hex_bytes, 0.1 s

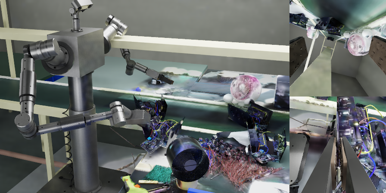R -10 711 1540, 38 61 69, 92 -20 -34, 3. L 171 675 2124, 88 35 -32, 22 30 93, 78. Camera 857, 0 34 94, 100 0 0

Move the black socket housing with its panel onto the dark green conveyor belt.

7F57F9803800800800FFF800800800800800800000
